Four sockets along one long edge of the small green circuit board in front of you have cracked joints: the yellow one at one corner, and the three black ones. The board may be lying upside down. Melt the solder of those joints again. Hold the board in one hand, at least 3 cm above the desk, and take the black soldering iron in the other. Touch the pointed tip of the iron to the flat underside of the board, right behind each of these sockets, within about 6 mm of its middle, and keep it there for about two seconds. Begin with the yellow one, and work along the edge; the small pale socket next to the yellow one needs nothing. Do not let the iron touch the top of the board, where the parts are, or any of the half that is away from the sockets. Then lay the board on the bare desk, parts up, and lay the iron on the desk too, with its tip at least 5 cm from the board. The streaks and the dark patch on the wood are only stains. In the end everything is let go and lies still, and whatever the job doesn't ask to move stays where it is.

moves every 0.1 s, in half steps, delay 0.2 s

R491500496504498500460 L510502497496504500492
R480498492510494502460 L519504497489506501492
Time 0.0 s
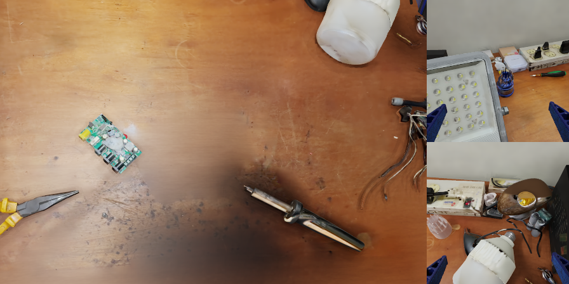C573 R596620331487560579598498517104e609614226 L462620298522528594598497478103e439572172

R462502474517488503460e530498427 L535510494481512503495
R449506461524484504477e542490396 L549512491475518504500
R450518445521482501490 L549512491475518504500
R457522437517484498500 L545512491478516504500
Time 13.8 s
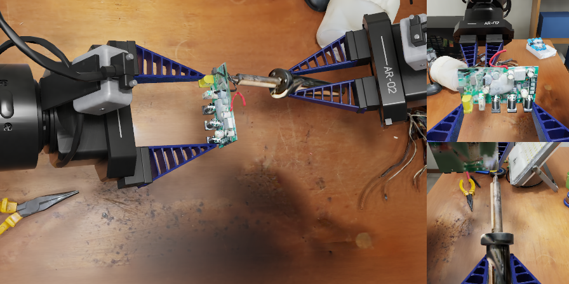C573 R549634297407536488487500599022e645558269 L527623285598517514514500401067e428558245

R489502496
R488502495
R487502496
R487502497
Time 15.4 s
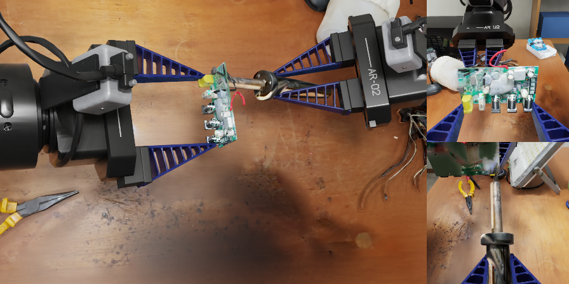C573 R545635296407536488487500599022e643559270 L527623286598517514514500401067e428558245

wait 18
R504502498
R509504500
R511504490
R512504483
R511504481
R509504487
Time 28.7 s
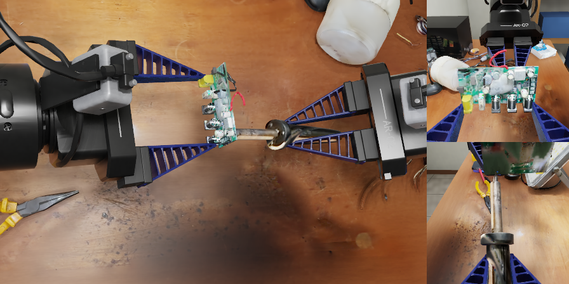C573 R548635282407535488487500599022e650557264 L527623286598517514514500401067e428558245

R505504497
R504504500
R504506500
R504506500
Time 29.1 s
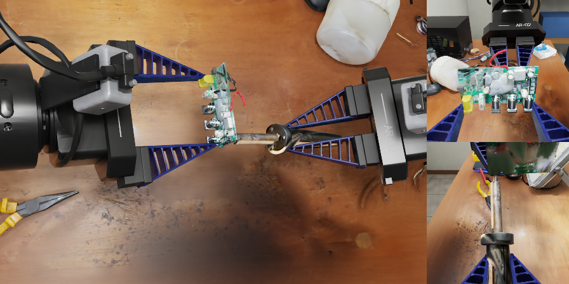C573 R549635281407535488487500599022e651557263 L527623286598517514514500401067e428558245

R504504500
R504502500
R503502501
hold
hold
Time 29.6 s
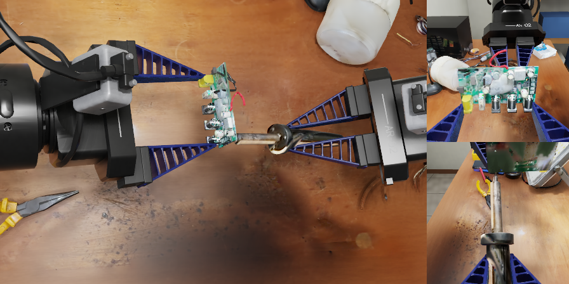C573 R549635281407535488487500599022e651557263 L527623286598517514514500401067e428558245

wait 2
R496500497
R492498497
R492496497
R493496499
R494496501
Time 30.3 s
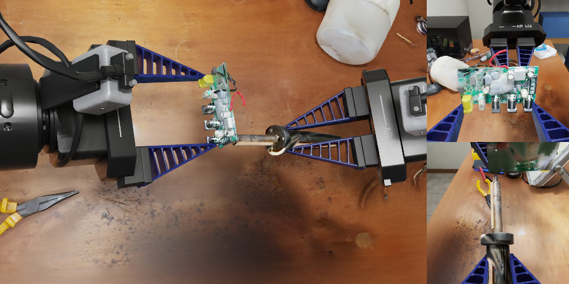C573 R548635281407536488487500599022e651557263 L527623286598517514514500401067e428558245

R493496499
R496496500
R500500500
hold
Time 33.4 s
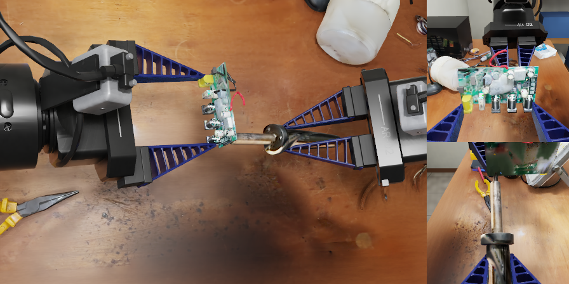C573 R548634281408537490489500599022e651556263 L527624285597518514514500401067e428557245

R529510486496516488490 L489502501500484527490
R529512481496514488490 L488502499499482530490
R529514481497514486490 L487506497497482530490
R527518478497514486490 L486510498497482530490
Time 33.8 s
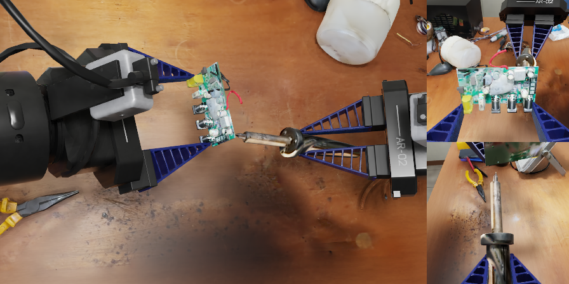C573 R553635280410544499500502600022e656552258 L524625286591535524524503403067e425551240

R525518474496514488490 L486512498496484529490
R527522473496516488490 L486516498493484530490
R525522474498516487490 L483520502493482530490
R523526470498516487490 L485522501490484530490
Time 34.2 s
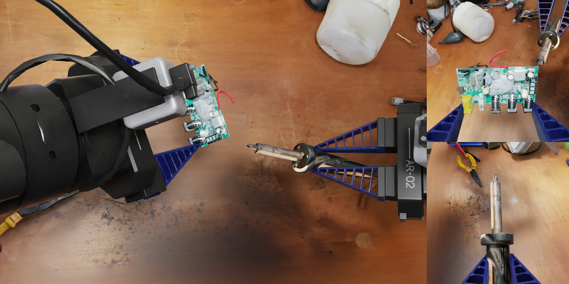C573 R558639276415552508511503599022e659550253 L521628286576555533536507407067e423547236

R521528471496514488490 L486528498489486528490
R521532471496514488490 L485530501488486529490
R521534474498516487490 L483534502486486530490
R518536473498516487490 L484536504486490530490
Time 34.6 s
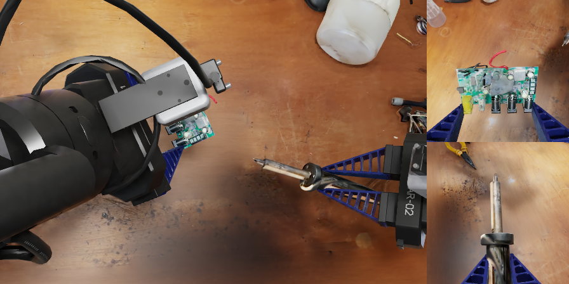C573 R562644271421559516522503598022e662552246 L517634286557573536545509411067e425549239

R513538473496514488490 L483542502484490530490
R512544476496514488490 L480548505481490530490
R512548479498516487490 L482550504480492528490
R511550481497514490490 L481552507481496530490
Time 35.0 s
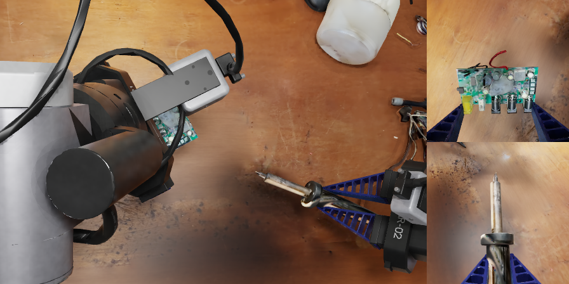C573 R566651267429566524533501595022e664559239 L514643286537588530550509414067e431555250

R509552482498510492490 L483554506479500529490
R511556490499506494490 L483556506476502528490
R509554491498504496490 L484558508476502528490
R509540496 L488554508482502522490e554540531
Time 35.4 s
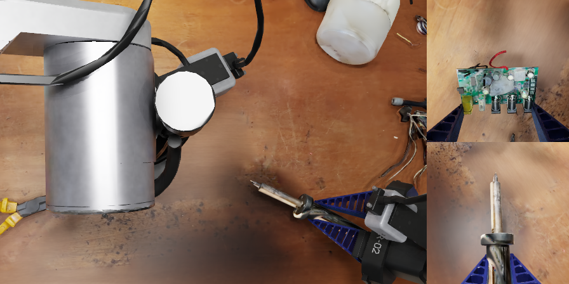C573 R567661263435570529540500591022e663568234 L511654286517597516550505414067e442561262

R506526495 L490546507488502517490e539536516
R505516497 L494540501490500512490
R505512497 L496526500495500507490
R504510498 L493522499
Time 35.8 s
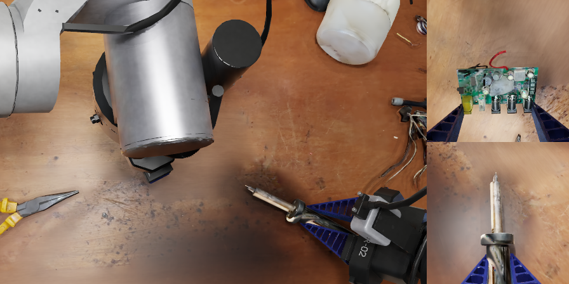C573 R567668263436571529542500591022e661573233 L509664287503600503547501412067e452567268

R503510496 L495522498496500502490
R503510496 L496520500
R505508497 L497516499
R505506497 L497514499499500503490
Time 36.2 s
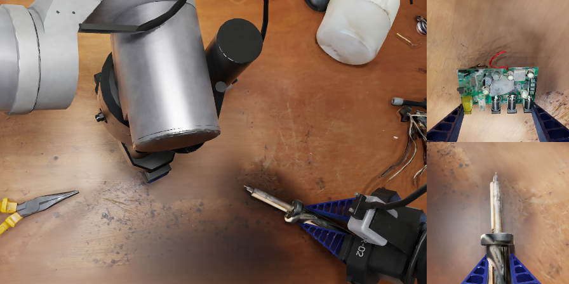C573 R567669263436571529542500591022e661574233 L509668287501600501547500412067e455570269

R505508497 L497514499
R504506498 L496508502
R503506496 L496508500
R503508496 L497512499
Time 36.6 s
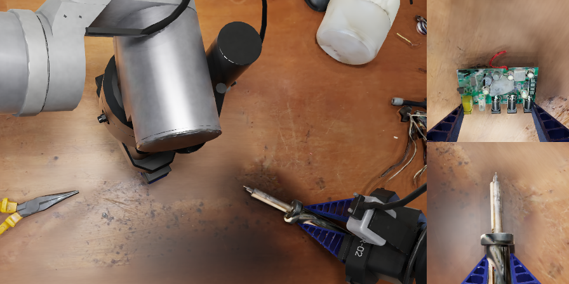C573 R567670263436571529542500591022e660574232 L509671287500600500547500412067e456571269

R505508497 L497510499
R505504497 L498504501
R504502498
R505504497
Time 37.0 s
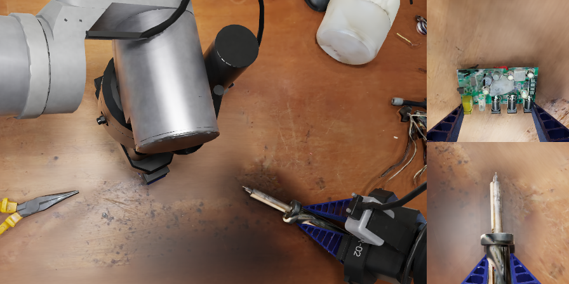C573 R567671263436571529542500591022e660575232 L508672286500600500547500412067e456572269

R505504497
R503502496
hold
hold
hold
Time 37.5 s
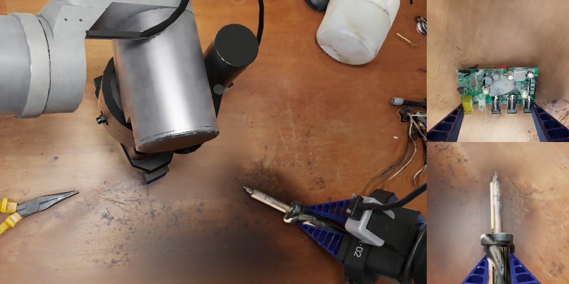C573 R568671263436571529542500591022e660575232 L508672287500600500547500412067e456572269

hold
R502500499500500500528 L499500498500500500529
R500500500500500500528 L499500498500500500529
R500500500500500500522 L499500498500500500520
R500500500500500500505
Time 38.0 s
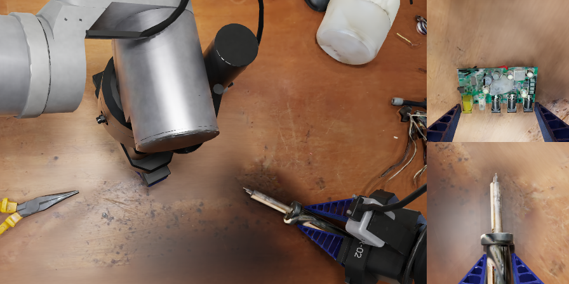C573 R568671263436571529542500591035e660575232 L508672287500600500547500412083e456572269

hold
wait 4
R500486500 L500486500
R500472500 L500472500
R500442500 L502440504
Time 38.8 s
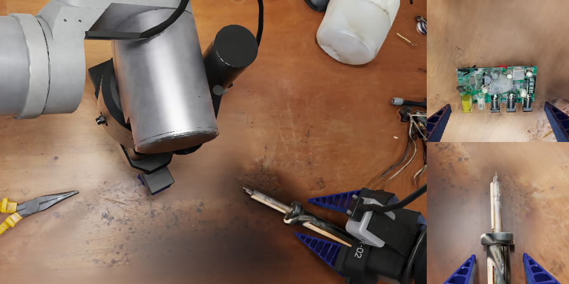C573 R568671262436571529542500591048e661574232 L508672286500600500547500412095e456571269

R498420501 L502416504
R496422500 L505420506
R497434499 L504434504
R499466498 L502464504
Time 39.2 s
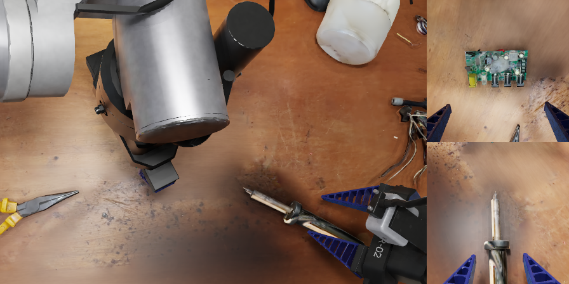C573 R568659263437572529542500591048e663566234 L508660286500600500547500412095e453566270

R498490501 L502488504
hold
hold
hold
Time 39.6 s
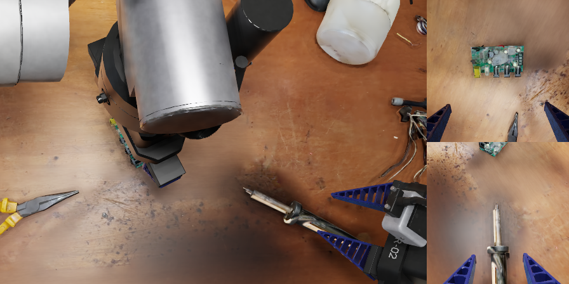C573 R568652263436571529542500591048e664561235 L508654287500600500547500412095e452562270

hold
hold
hold
hold
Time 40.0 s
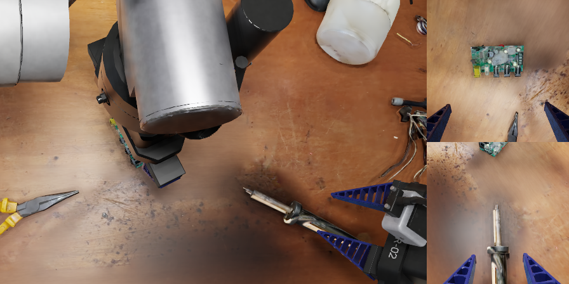C573 R568652263436571529542500591048e664561235 L508654287500600500547500412095e452562270

hold
hold
hold
hold
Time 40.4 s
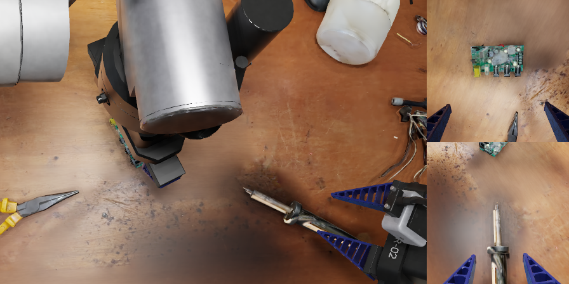C573 R568652263436571529542500591048e664561235 L508654287500600500547500412095e452562270

hold
hold
hold
hold
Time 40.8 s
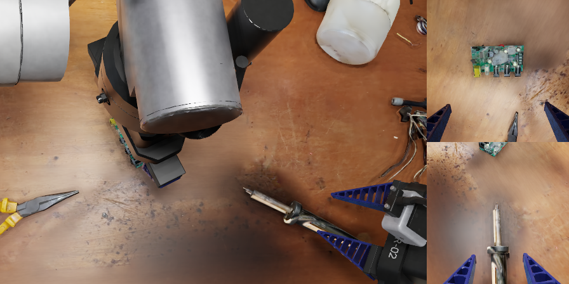C573 R568652263436571529542500591048e664561235 L508654287500600500547500412095e452562270

done
